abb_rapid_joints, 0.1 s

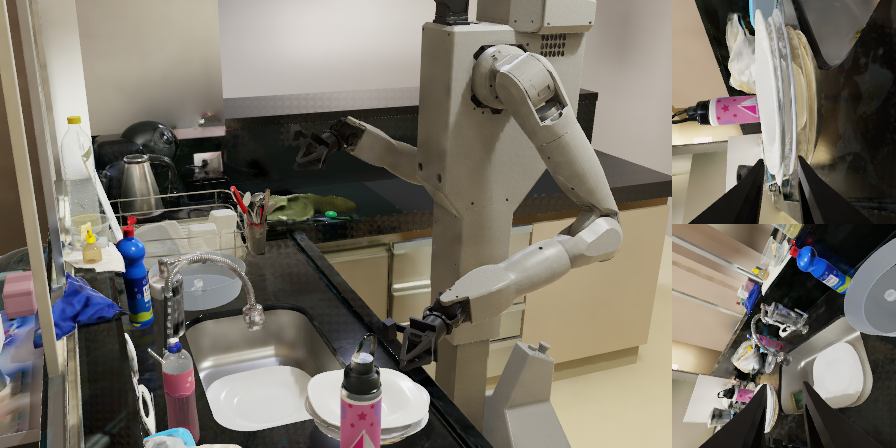R joints 18 -11 -6 137 -94 -42 -32, 460 -165 502, 82 52 -25, 5 -50 -86, 27. L joints -31 12 7 -103 -64 32 -11, 396 464 219, 78 60 -17, -13 -11 -99, 25. Torso joints -67. Base. Camera 947 1696 1025, -29 -89 -34, -95 31 0
T_ROB_R: MoveAbsJ [18.5,-11.0,-6.4,137.1,-93.6,-41.9,-32.5], vmax, fine, tool0;
T_ROB_R: g_MoveTo 26.6;
T_ROB_L: MoveAbsJ [-31.4,12.3,6.7,-103.1,-64.0,32.5,-11.0], vmax, fine, tool0;
T_ROB_L: g_MoveTo 25.3;
Set_torso [-67.0];
Set_base [0.0,0.0,0.0];

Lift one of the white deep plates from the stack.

T_ROB_R: g_MoveTo 27.2;
T_ROB_L: MoveAbsJ [-29.6,12.4,7.3,-101.6,-64.3,31.8,-10.3], vmax, fine, tool0;
T_ROB_L: g_MoveTo 25.5;
